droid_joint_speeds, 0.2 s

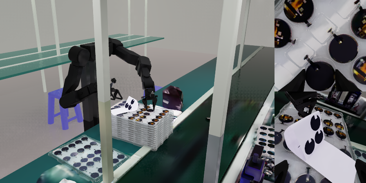R joints 8 15 2 -130 1 5 52, 375 -226 230, 93 2 -36, 13 -94 31, 99. L joints 74 10 -90 40 78 6 -57, 592 -149 174, 28 -27 -92, -71 -71 -1, 44. Camera 1376 -1470 861, -52 78 -34, 83 56 0

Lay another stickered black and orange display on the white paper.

[0.00, 0.00, 0.00, 0.00, 0.00, 0.00, 0.00, 0.01, 0.10, -0.36, 0.04, 0.69, 0.04, 0.45, -0.22, 0.63]
